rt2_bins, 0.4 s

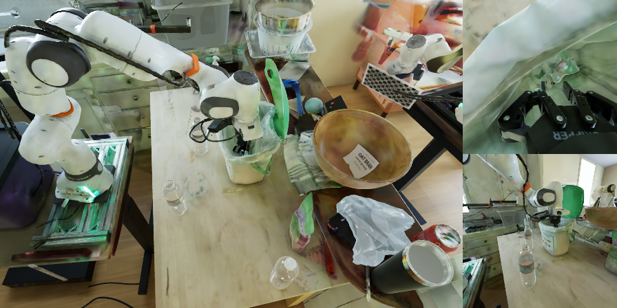R 620 -5 97, 3 -1 -100, 52 85 1, 42. Camera 528 -599 880, 4 60 -80, 100 -7 0

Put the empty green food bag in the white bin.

0 125 126 204 127 116 129 120
